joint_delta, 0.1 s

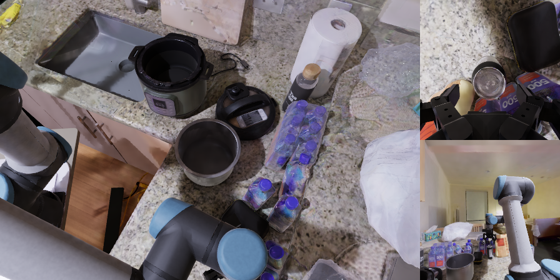R joints -211 -71 101 -120 -90 -146, 568 -181 151, 0 0 -100, 91 42 0, 80. Camera 516 -208 878, 3 45 -89, 100 -7 0

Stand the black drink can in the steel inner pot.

R501505503494500501499
